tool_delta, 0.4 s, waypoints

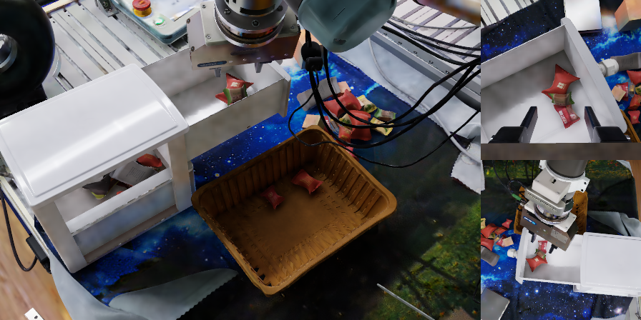R 2 519 582, -6 93 37, 99 0 15, 56. Camera 724, 1 79 61, 100 -1 0

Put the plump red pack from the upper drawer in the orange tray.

R489501565499500501501
